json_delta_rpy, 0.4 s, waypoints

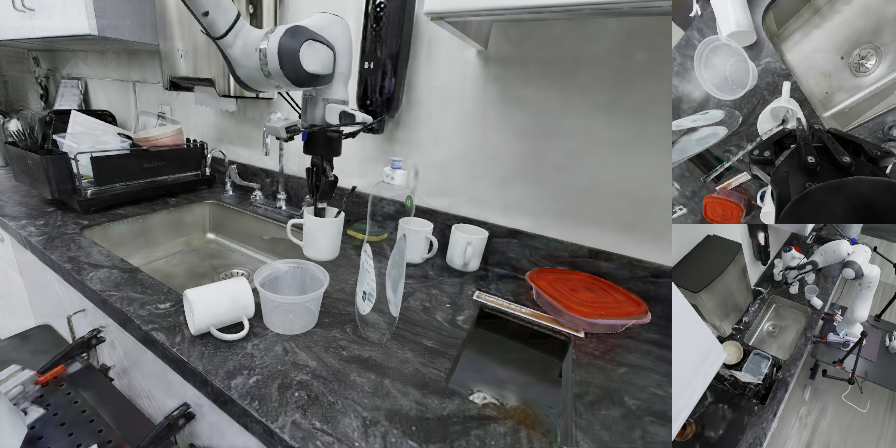R 541 -95 269, -6 -5 -100, 59 80 -8, 6. Camera 17 -460 490, 80 49 -36, 54 -84 8

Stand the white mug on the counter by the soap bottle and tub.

{"arm": {"position": {"x": 23.4, "y": -22.7, "z": -24.7}, "rotation": {"roll": -0.4, "pitch": -1.2, "yaw": 0.5}, "grip": 0.00}}
